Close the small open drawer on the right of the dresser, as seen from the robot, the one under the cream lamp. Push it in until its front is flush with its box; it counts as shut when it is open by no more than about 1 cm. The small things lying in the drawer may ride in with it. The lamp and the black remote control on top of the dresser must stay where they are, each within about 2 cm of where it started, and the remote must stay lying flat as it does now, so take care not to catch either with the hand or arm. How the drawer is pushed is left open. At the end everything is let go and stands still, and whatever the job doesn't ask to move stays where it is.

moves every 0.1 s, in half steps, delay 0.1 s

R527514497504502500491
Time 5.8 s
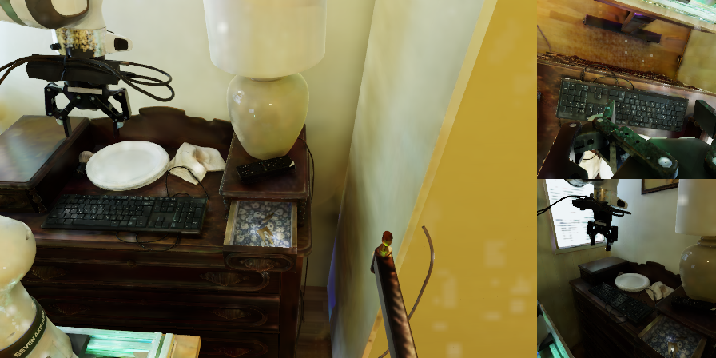C538 R410600410487598487402485485084e387520304

R553526491508504498491
R560530490510504499492
R575540485512504495487
R579546482514502496487
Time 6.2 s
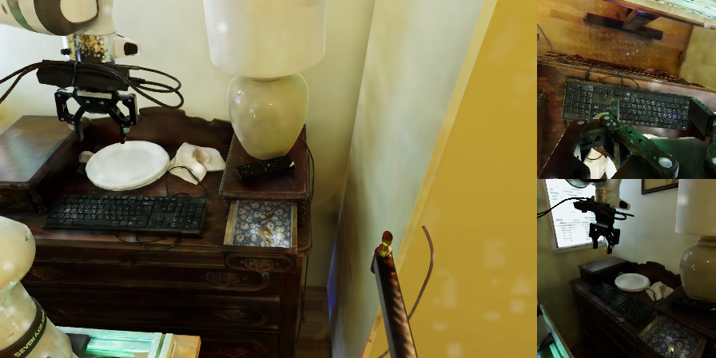C538 R417603410486599490402485487074e387521304

R585550479515502494487
R569542479515502494494
R570542477515502494487
R571544475516502493487
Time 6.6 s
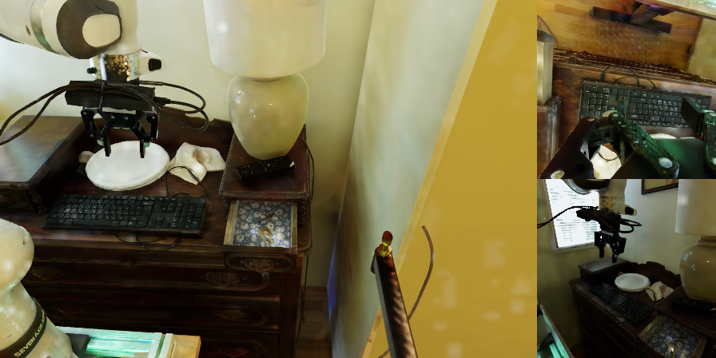C538 R428610407487599496402486489059e387521303

R577548472517502494490
R563540473515502494500
R564542472515502494488
R567544471516502493487
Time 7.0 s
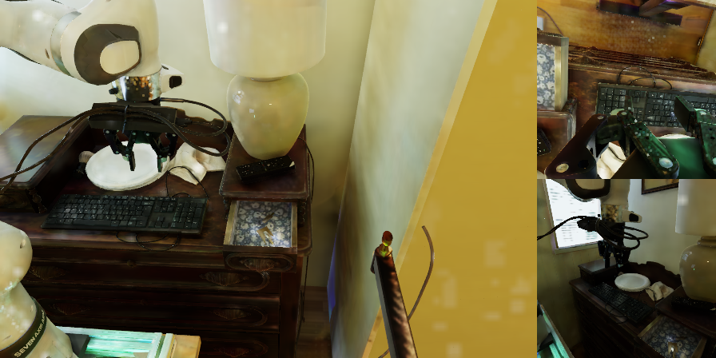C538 R438616404488599502401488491048e387521302

R573550468517502494487
R560544471515502494495
R560546470515502494487
R565550470515502494487
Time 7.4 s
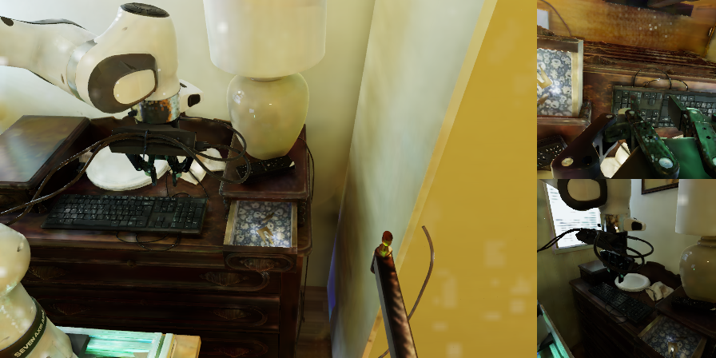C538 R447622400489599509401490493033e387522301

R574556466516502493490
R562550471510502494500
R561552468510502494487
R563554469511502492487
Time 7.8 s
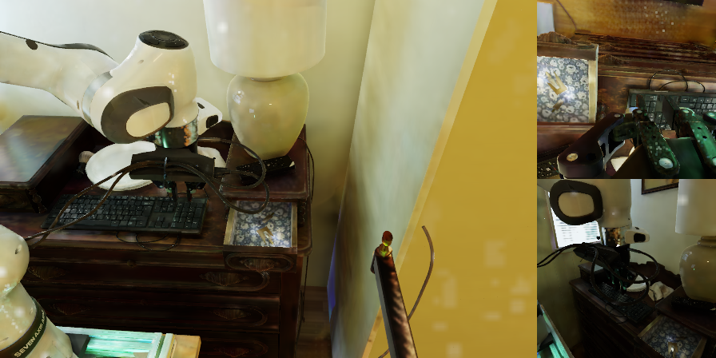C538 R456629396491598516400491495020e388521302

R572560465514502492489
R560552467511502492500
R559554464510502494491
R561556465511502492491
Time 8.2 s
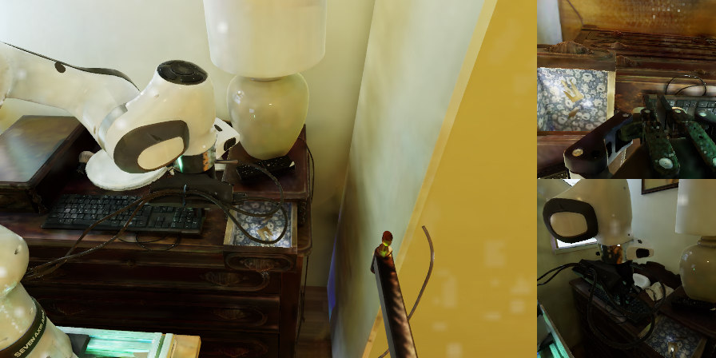C538 R465636391493597522400493498007e391521304

R565560465513502493493
R553552475512502495500
R551554478513502498500
R556558478514502496500
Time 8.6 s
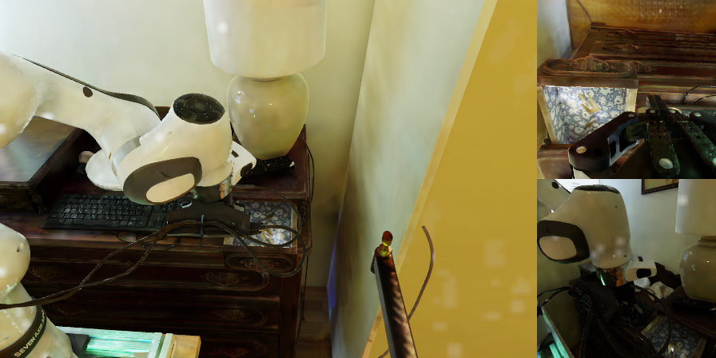C538 R473644385495596527400495499000e396520307

R563564473515504494500
R557552477510504494500
R559554476510504494500
R562556480510504494500
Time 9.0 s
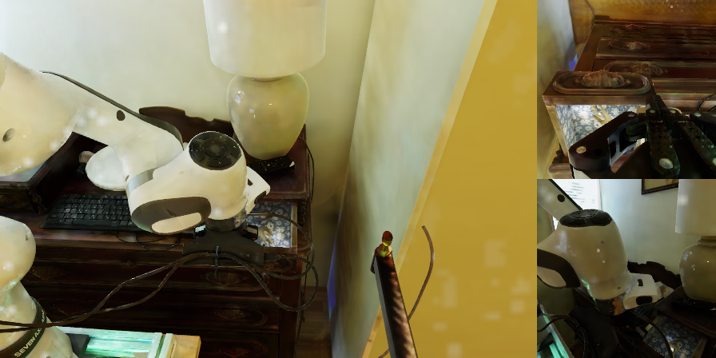C538 R480653381497594533400496502000e405521310

R566562477513504493500
R556552481510502494500
R549548486510502494500
R541542496510502494500
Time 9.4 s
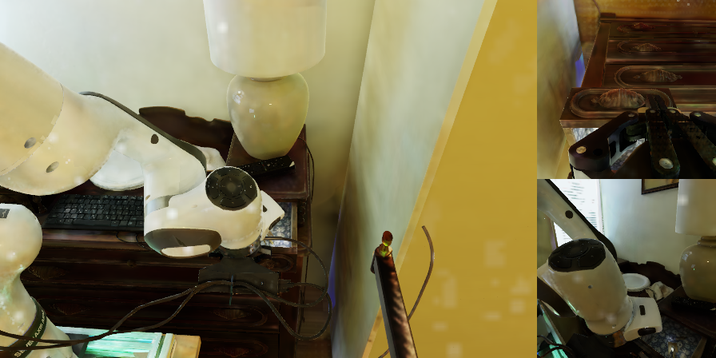C538 R487662377499593536400497504000e414523312

R536538502512502495500
R530532508514502496500
R527528508514502496500
R526522510514502496500
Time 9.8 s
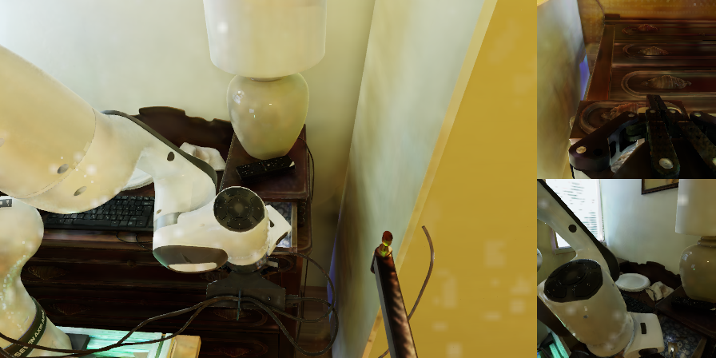C538 R490668375500592539400498506000e420526311

R524520511512500495500
R524520511512500495500
R524520511509500496500
R524520511509498496500
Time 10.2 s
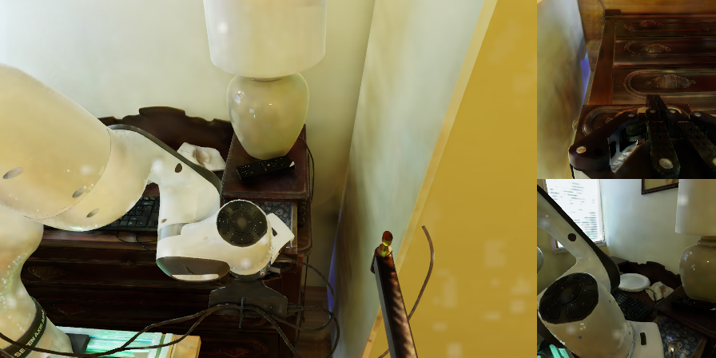C538 R491670375501591541400498507000e423528309

R521516512507498495500
R519510511507498495500
R518506508506498494500
R517504507506498494500
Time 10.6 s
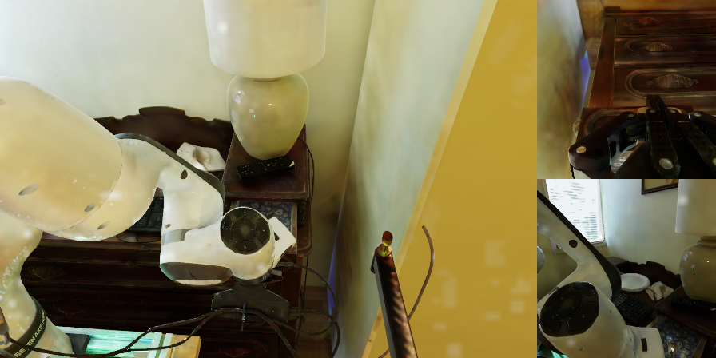C538 R492672376500591542400497507000e425530308

R518504505504498493500
R516502504504498493500
R513502505505498496500
R509502505
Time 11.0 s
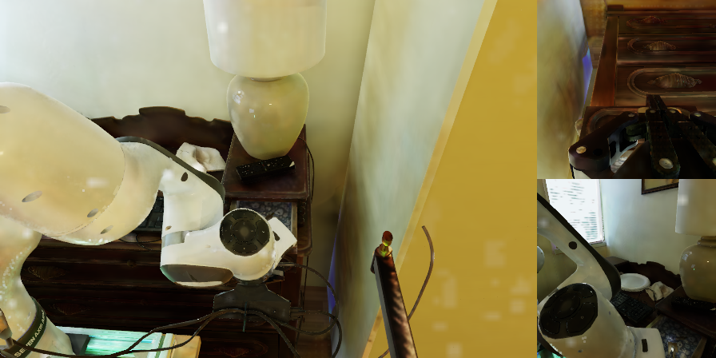C538 R493672377502590543400499506000e426531307

R505502503
hold
hold
hold
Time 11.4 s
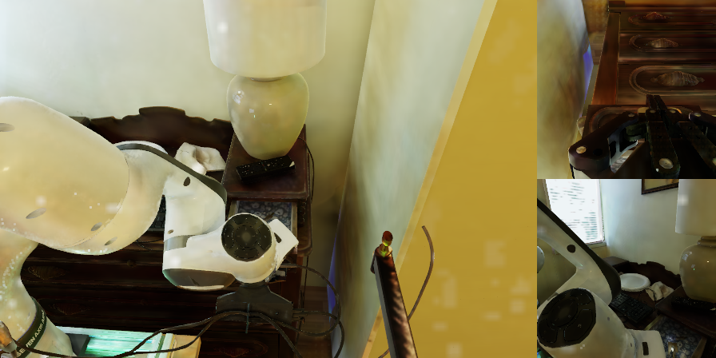C538 R494672377502589545400500506000e427533305

hold
hold
R500506504
R501514510
R503514520
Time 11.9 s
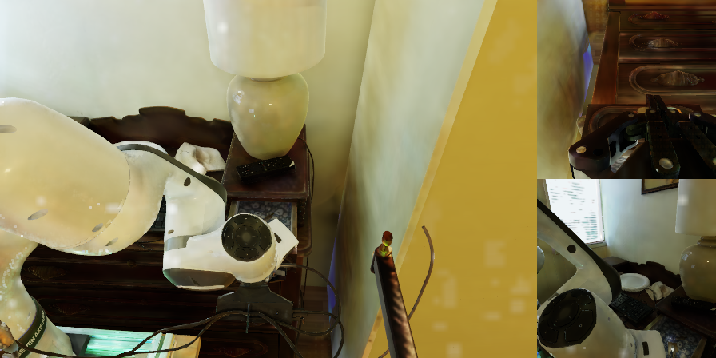C538 R494673378502590545400500506000e428533306

R502512529502500501500
R503506543
R506502551506504501500
R507500570506504501500
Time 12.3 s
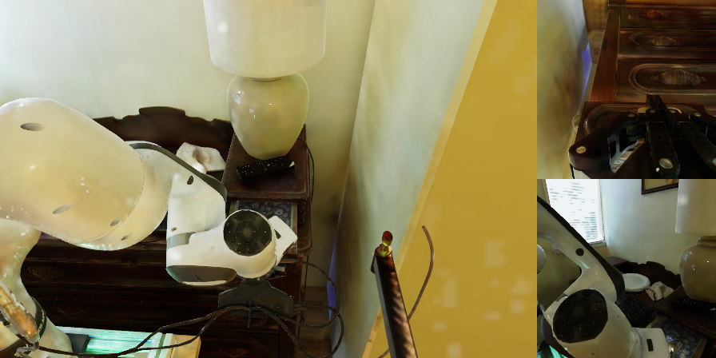C538 R494674383502589545400501504000e431534308

R509500587508506502500
R508500580508504502500
R507498591508504502500
R507498593510504503500
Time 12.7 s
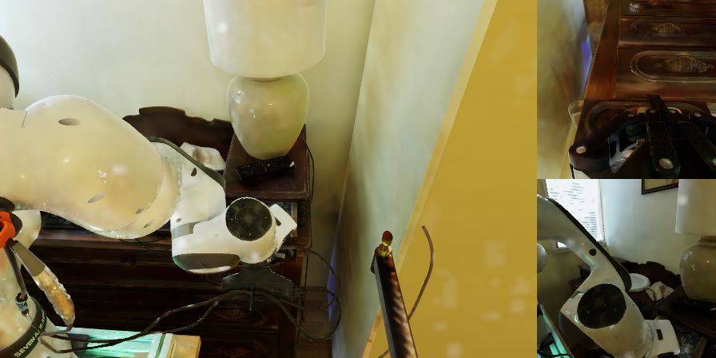C538 R495674394503588547400501504000e436536312

R506500579508506502500
R506500588510506503500
R507498593510506503500
R507498582507504504500
